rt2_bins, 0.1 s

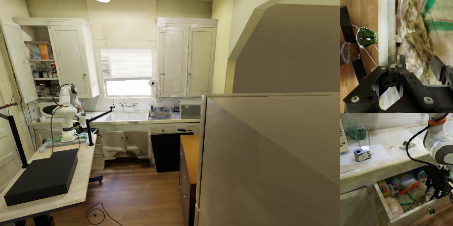R 270 -65 61, 17 27 -95, 95 -30 8, 40. Camera -2189 -565 1070, 90 -33 -30, -35 -94 0

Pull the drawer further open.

0 131 127 130 128 128 128 97
